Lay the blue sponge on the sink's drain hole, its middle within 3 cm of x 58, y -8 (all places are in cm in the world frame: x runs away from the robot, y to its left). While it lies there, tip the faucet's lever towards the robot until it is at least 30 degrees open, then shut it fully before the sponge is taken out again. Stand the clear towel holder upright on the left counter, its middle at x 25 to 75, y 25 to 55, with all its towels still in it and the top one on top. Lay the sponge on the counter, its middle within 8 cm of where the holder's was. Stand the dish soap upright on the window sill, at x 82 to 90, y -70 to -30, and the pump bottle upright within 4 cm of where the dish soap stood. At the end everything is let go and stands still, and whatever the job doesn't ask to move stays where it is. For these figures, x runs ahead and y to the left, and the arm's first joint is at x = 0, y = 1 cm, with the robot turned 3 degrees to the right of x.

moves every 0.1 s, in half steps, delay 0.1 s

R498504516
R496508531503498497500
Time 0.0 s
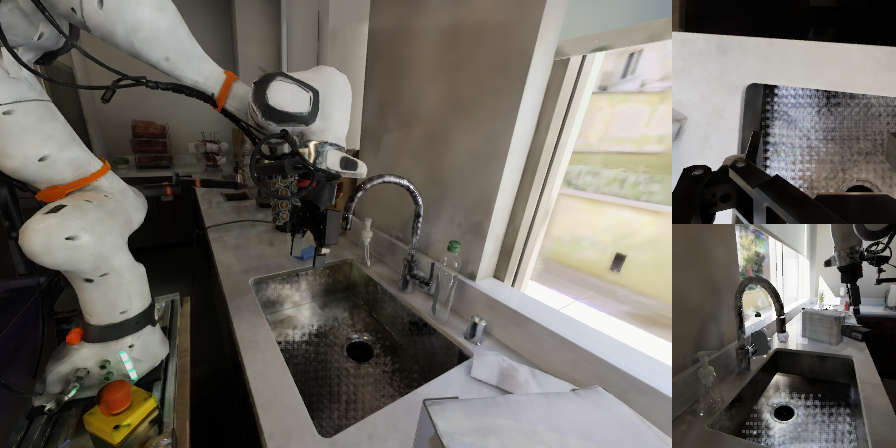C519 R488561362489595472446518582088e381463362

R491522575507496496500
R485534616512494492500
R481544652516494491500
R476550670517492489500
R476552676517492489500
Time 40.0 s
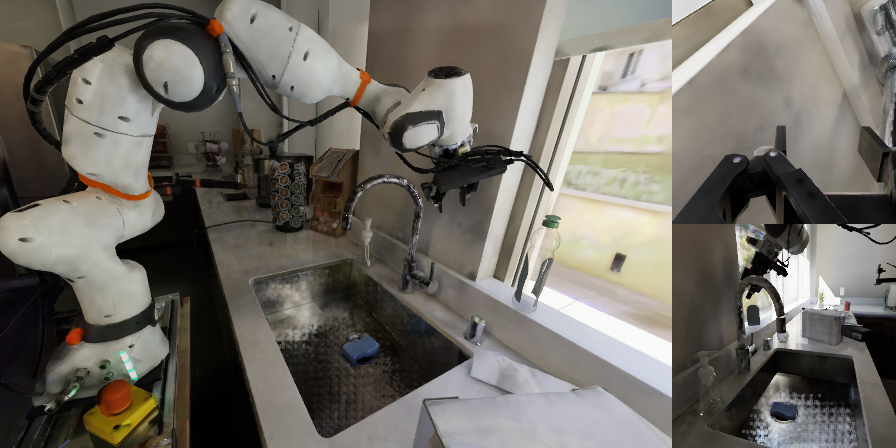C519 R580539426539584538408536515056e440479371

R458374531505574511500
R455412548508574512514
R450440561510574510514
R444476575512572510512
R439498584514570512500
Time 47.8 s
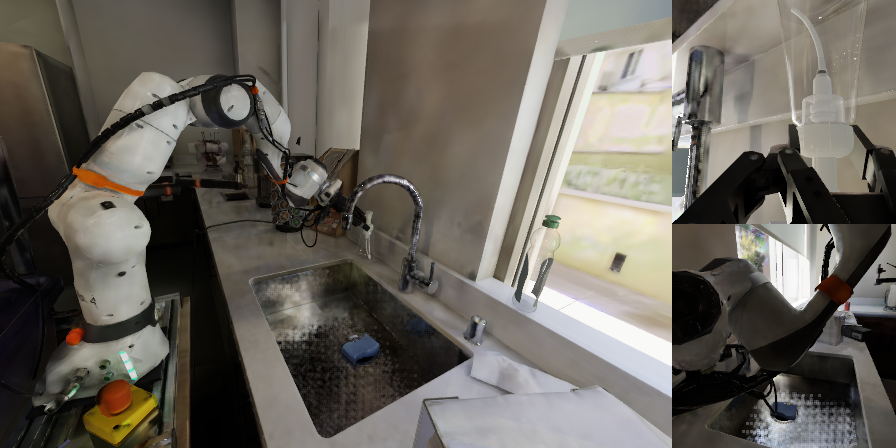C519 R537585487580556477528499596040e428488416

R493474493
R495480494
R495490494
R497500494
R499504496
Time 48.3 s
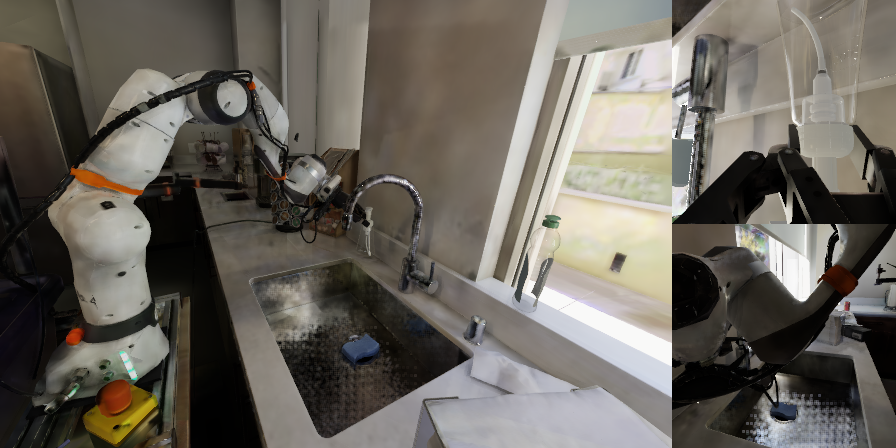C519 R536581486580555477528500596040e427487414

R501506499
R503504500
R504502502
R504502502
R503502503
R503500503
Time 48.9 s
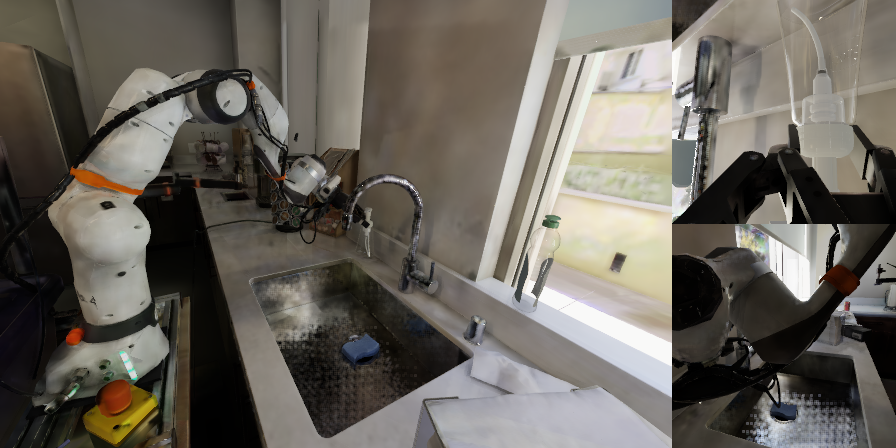C519 R536581485580556476528500596040e427486414

R504500504
R504500504
R506488503501498501490
R507476502501496501490
R511440498500490500490
R514410495500484500490
R517366486501478501490
R519336477501472501490
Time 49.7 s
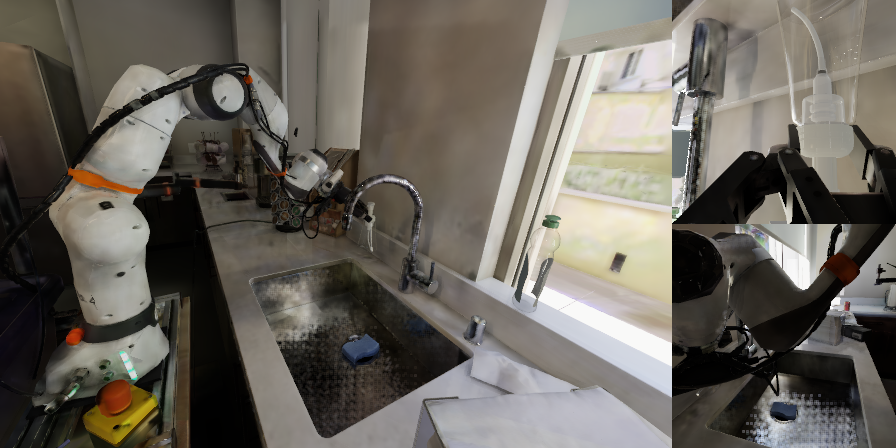C519 R539571486581555480524500597040e425482409

R518318464500470503490
R514312457500468503490
R514316451500468503490
R514320451500466503490
R520328445500466503490
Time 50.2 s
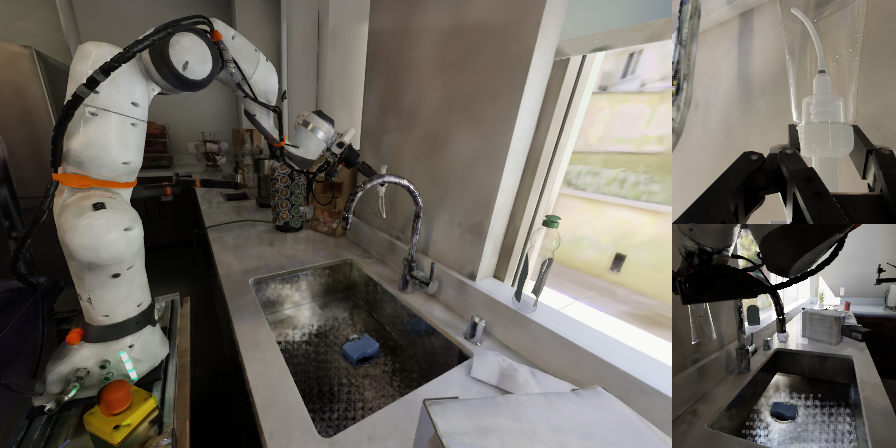C519 R545534479583555496506499600040e418471394

R524332441499466501490
R533338430499466501490
R542344422499466501490
R552360410500466500490
R564374401500468497490
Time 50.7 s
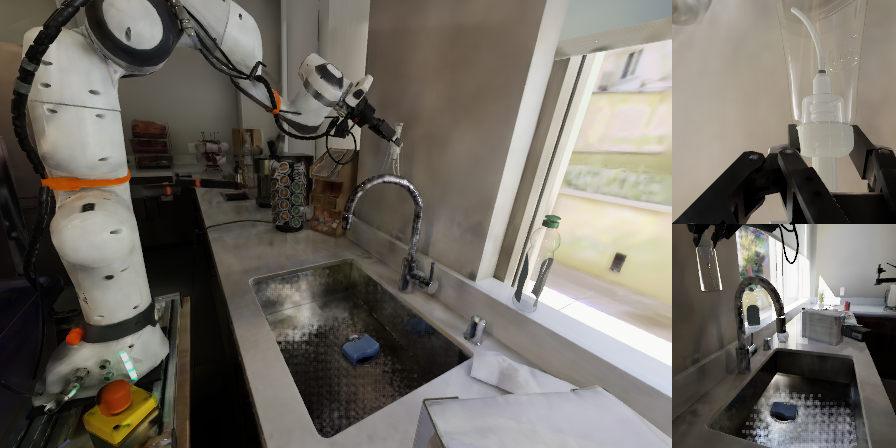C519 R551505467581557511487499599040e412466383

R571408392499472496490
R577434386499476496490
R580478378499480496490
R583508370499484496490
R582542368500486494490
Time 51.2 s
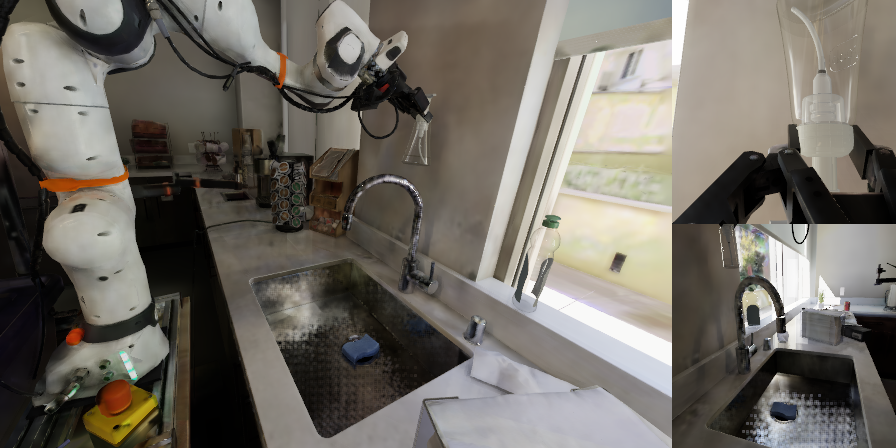C519 R564490441578558524471499596040e410465376

R582566368500486494490
R576582382500486494490
R570586393499486496490
R562592411497484494490
R558594421497482494490
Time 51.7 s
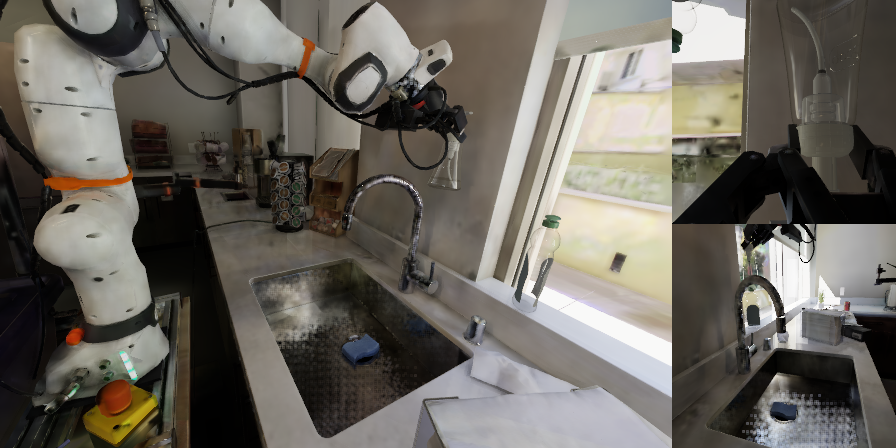C519 R576505418575558533461498592040e415466375

R552610432499478493490
R549624441497474494490
R542648457499468496490
R541664470499464496490
R537674490499460496490
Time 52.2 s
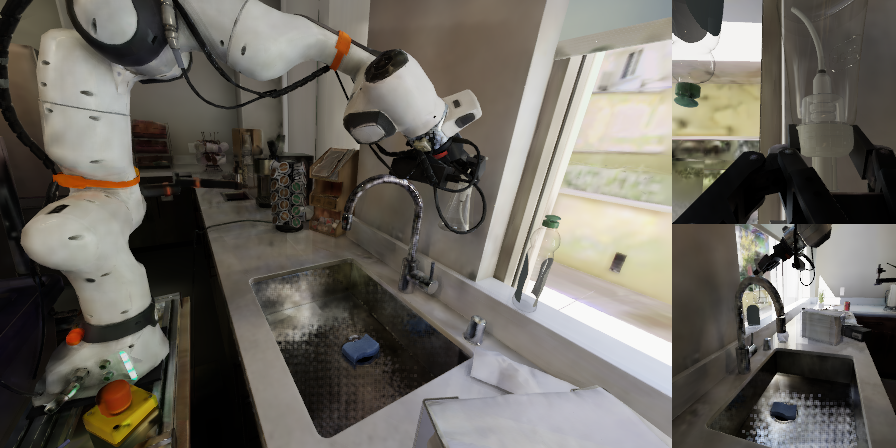C519 R580531406568557546445498584040e425470375

R534680501499458496490
R532682511500458494490
R529680514502458496490
R531664512502464496490
R531650509502468496490
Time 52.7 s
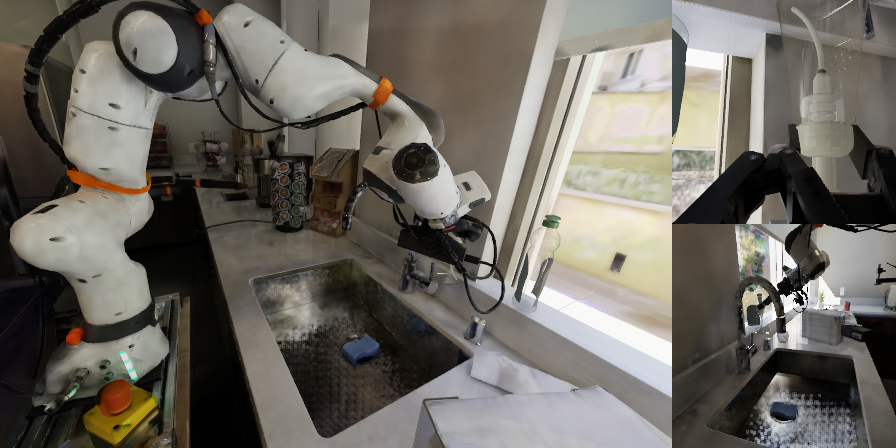C519 R580567408552558563424498565040e440479373

R531622507503478494490
R531602507503484494490
R530582502504490496490
R527568502503494497490
R526550498
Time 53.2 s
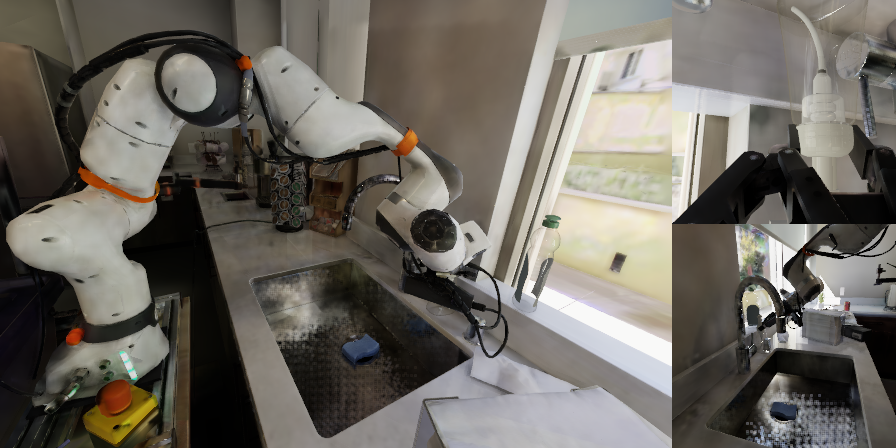C519 R580587409545557569417499556040e451488372

R523540498
R521524496
R520514498
R519506496
R516506496
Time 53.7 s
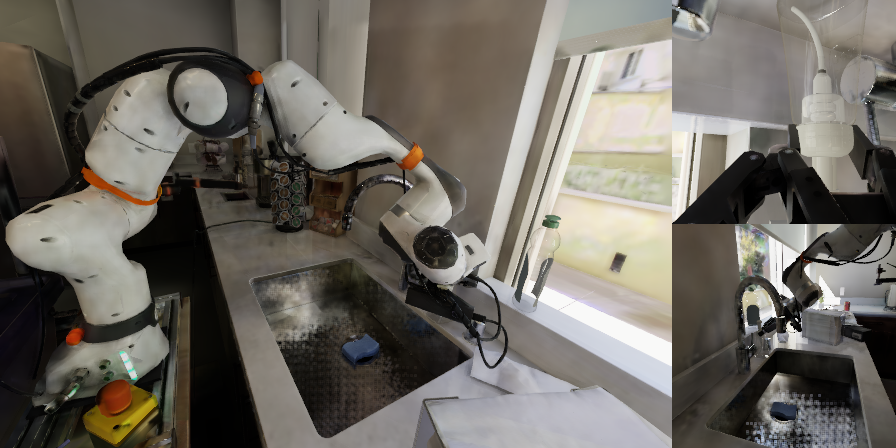C519 R581591409545557569416499555040e454491372

R516508496501502499532
R514508495501502499532
R513508496501502499532
R510508496500500500525
R503512497500500500516
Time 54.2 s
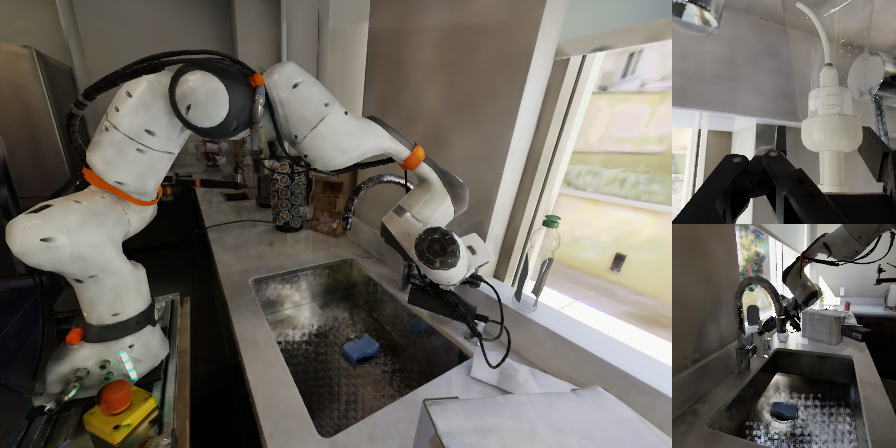C519 R583591409546556569417500556065e454492371

R500510500500500500507
R497508500
hold
hold
hold
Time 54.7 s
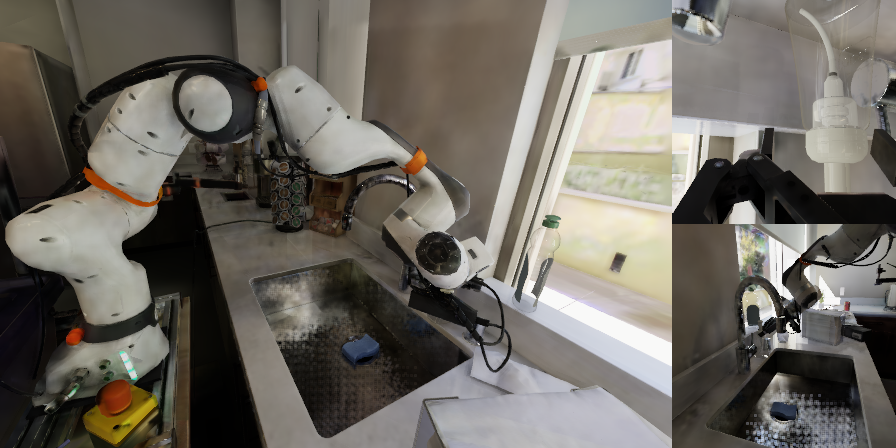C519 R584593409546556569417500556072e455493371

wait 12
R489496488
R482496475
R461490446499500501500
R440486419497498503500
R418476393490492507500
R403468377483488511500
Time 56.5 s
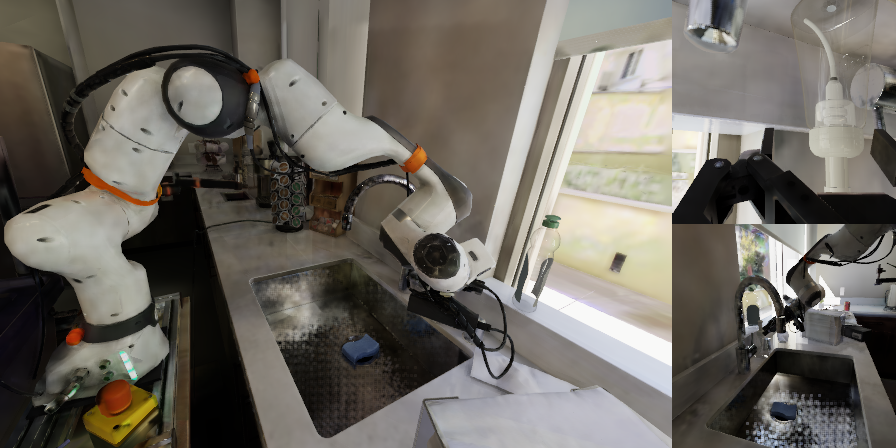C519 R580591400546556569417501556072e452489369

R392460368470482517500
R385454366463478521500
R384452365453476525500
R385452364447474525500
R390456359440474524500
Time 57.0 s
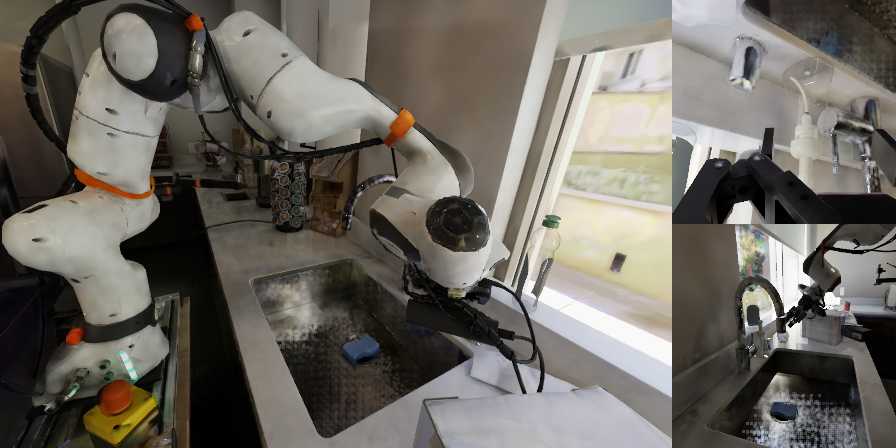C519 R563583373530576558409505541072e441479364

R397458358434474523500
R405462356429472520500
R414464353426470520500
R425468353424470519500
R434470351422470519500
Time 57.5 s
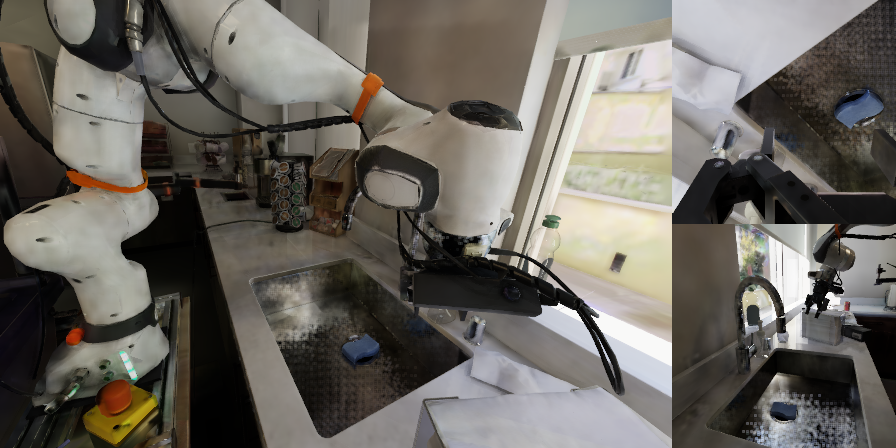C519 R548576347513595527402508519072e431473363

R446474361426472518500
R456476371430476513500
R468480393442480511500
R477482409449486507500
R489484436463490502500
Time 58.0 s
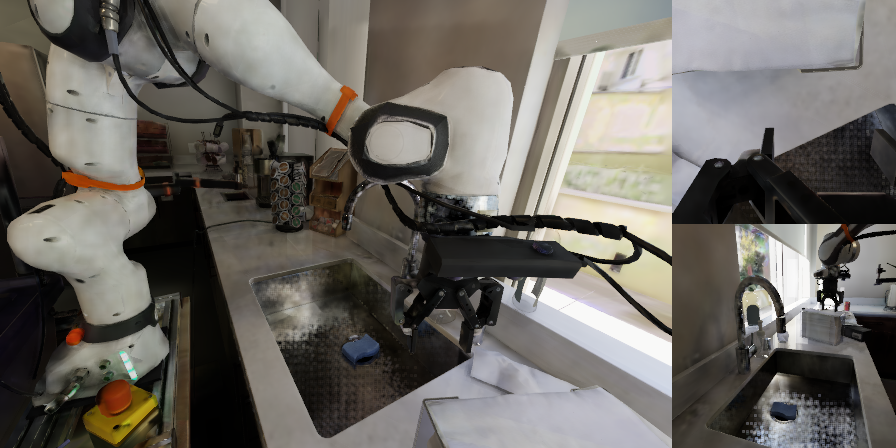C519 R537571320500598483400499496072e427471364

R496488455472494499500
R502490473482498495500
R505490485487502495500
R506492492492502494500
R507492493492502494500
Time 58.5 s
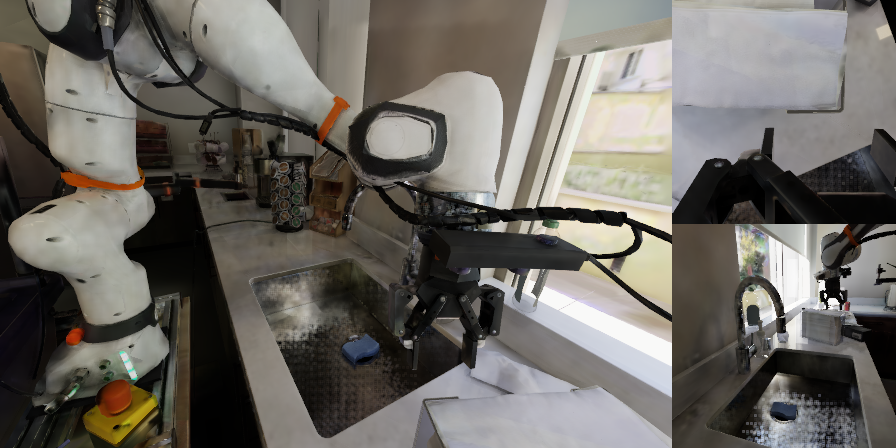C519 R536571316499597474400497492072e426470364

R506492492492504494500
R507492493492504494500
R504494496495502494500
R501496499
hold
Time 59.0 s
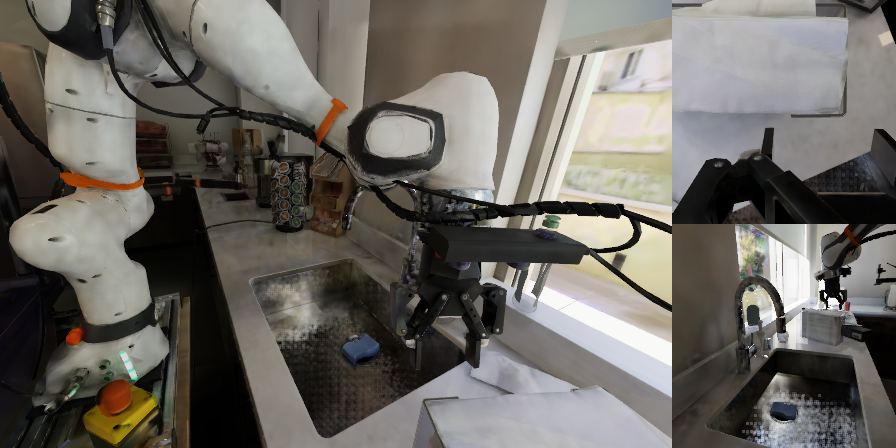C519 R537570315501596471400499493072e426470364

hold
hold
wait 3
R501510501504500502500
R501520501510500502500
R500548506524498502500
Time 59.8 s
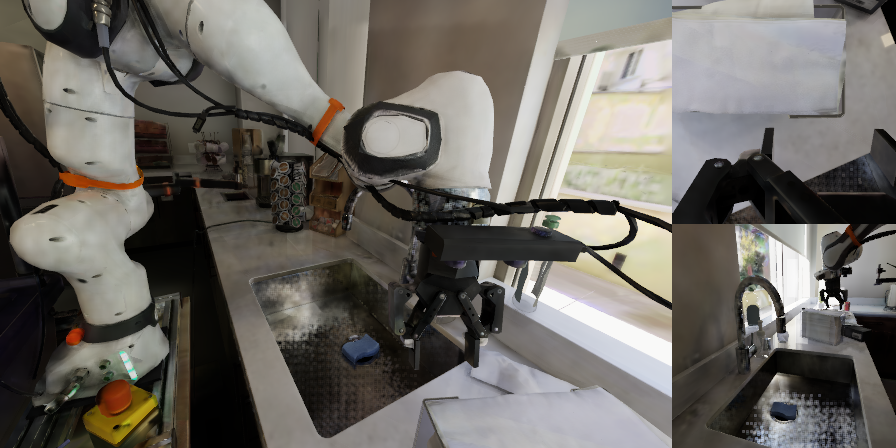C519 R536570315502596471400500494072e426470364

R498574507537496504500
R500590500542494504500
R506596492542492504500
R512578481532492502500
R519558471525494501500
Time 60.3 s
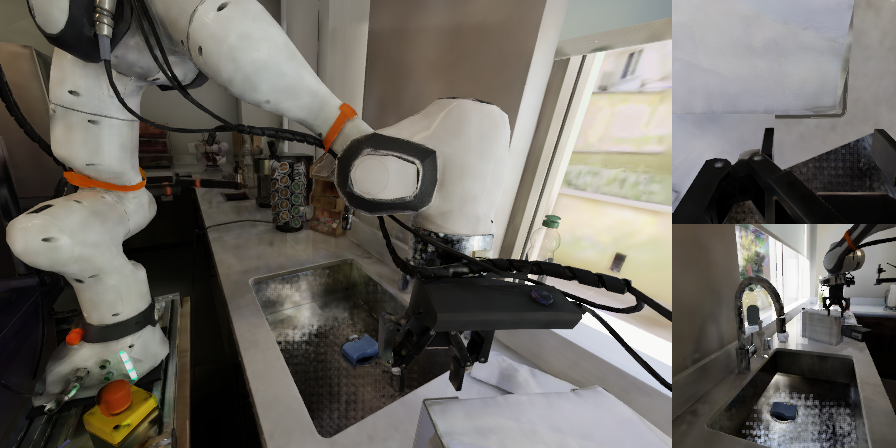C519 R533583315499600493400499493072e430472362

R526532470516494499500
R529518470513496499500
R529510478508496500500
R524506488508496500500
R523506498507496502500
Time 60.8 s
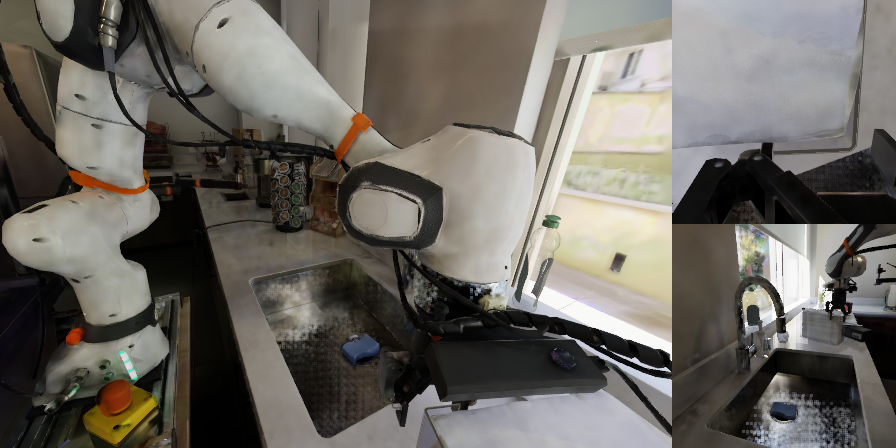C519 R533587310500600497400499492072e434475360

R521506505507496502500
R520506503507496502460
R517506503507496502460
R514506500507496502460
R510504499506498500460
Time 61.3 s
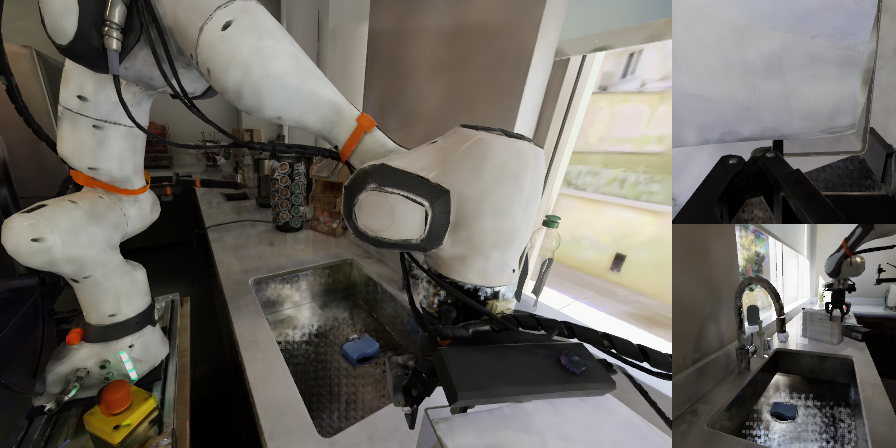C519 R536587310500600499400500491050e435475359

R504504499504498502460
R501504499500500500460
R503504500500500500460
R501504501
R501504501
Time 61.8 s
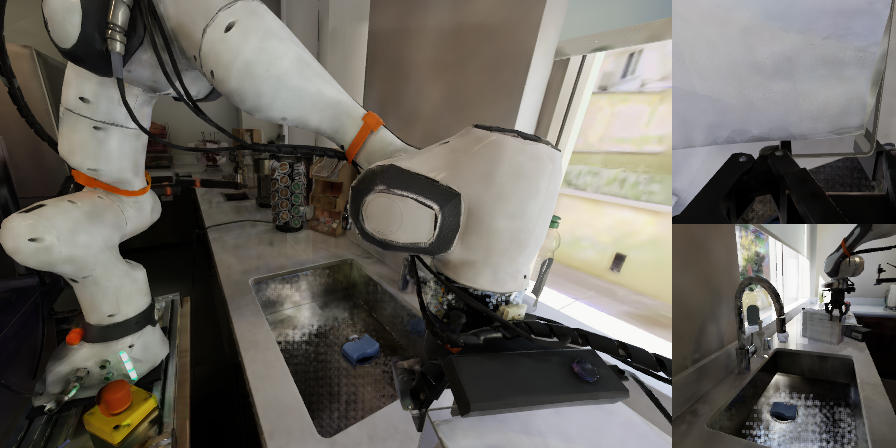C519 R536587310499600500400499490051e436476358

R501504501
R501504501
R500498500
R501492499
R500474497
R502456496
R502436493
R502416490
R502408487
R503402486
R505408485495500494490
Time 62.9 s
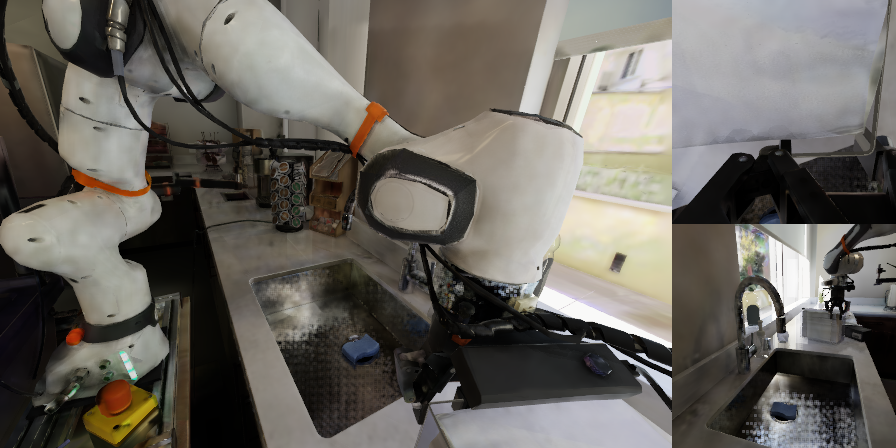C519 R536583310496600502401496490051e436476358

R503414486493500493490
R503422486493500493490
R500428486495500491490
R499432487495500491490
R498434486495500491490
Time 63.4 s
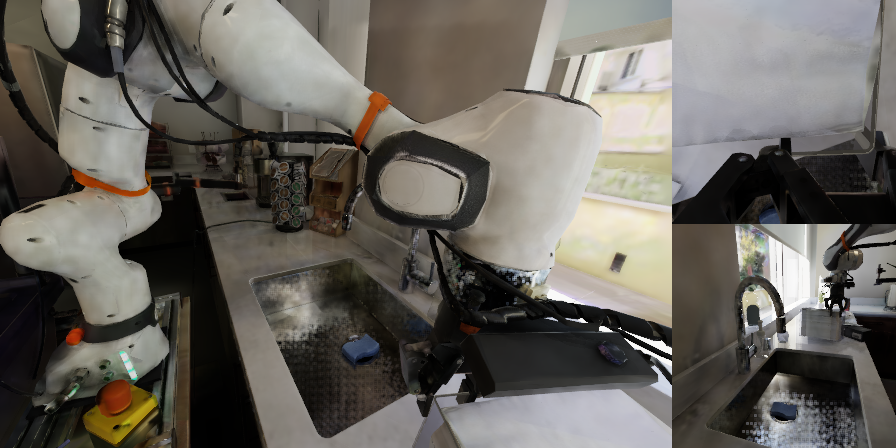C519 R536581310496600503401496490051e436476358

R499434487495500491490
R499434487495500491490
R499438490495500491490
R499448493496502493490
R499468499
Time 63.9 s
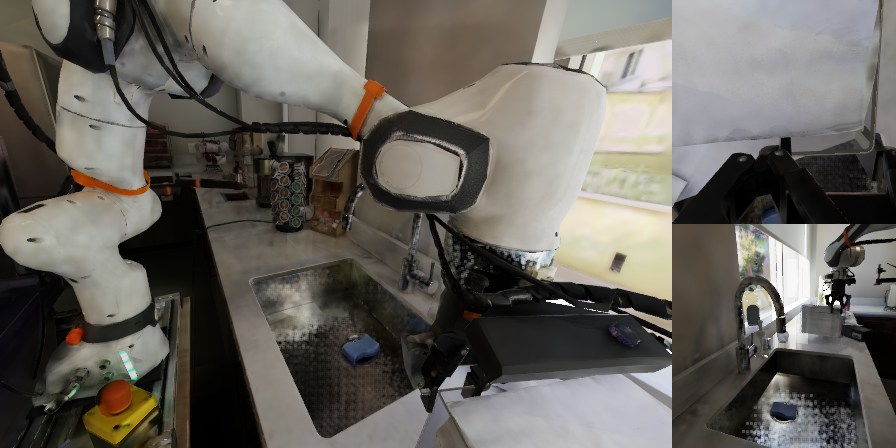C519 R537574308499600501401499490051e434475358

R497490503
R497508506
R497518506
R498516504
R504510502
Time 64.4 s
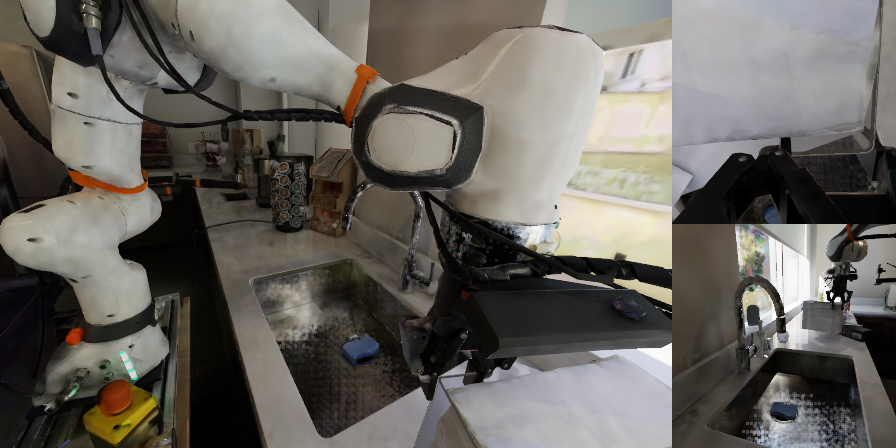C519 R535572309499600501400499491051e431473358

R509504497
R511500495
R510500493
R507500493
R504500496
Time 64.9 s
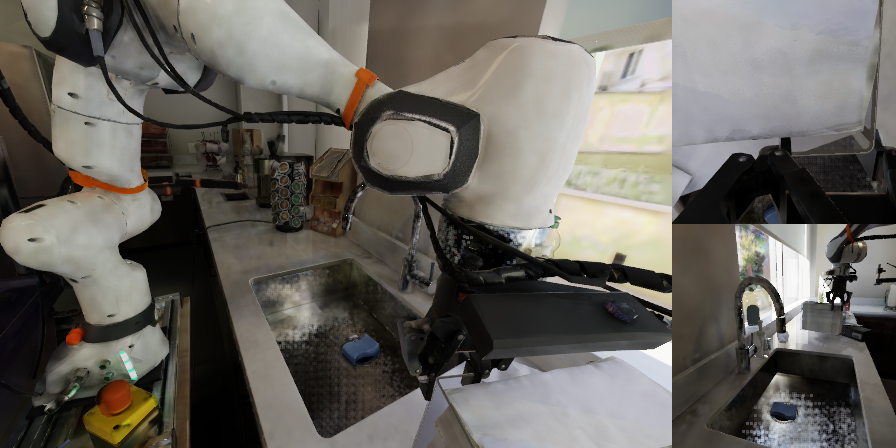C519 R536572309500600500400500491051e431473358

R503502497
hold
hold
hold
hold
